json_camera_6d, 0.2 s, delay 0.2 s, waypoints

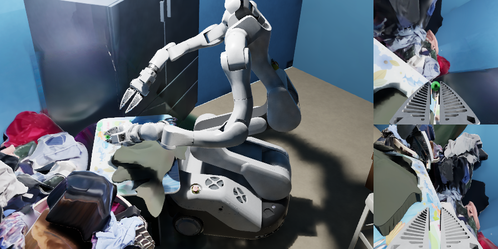R -312 -80 2121, -55 81 -23, -82 -57 -6, 25. L -357 57 1914, -73 10 68, -21 -97 -8, 20. Base. Camera 1263, 0 -83 -56
{"right": {"position": [-0.312, -0.080, 2.121], "rotation": [0.181, -0.152, -0.972, -0.817, -0.573, -0.062], "gripper": 0.025}, "left": {"position": [-0.357, 0.057, 1.914], "rotation": [-0.656, 0.202, -0.728, -0.209, -0.974, -0.083], "gripper": 0.020}, "base": [0.000, 0.000, 0.000]}

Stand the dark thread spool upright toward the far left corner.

{"right": {"position": [-0.288, -0.089, 2.174], "rotation": [-0.066, -0.297, -0.953, -0.829, -0.516, 0.218], "gripper": 0.014}, "left": {"position": [-0.363, 0.110, 1.860], "rotation": [-0.657, -0.141, -0.740, -0.172, -0.928, 0.330], "gripper": 0.015}, "base": [0.000, 0.000, 0.000]}
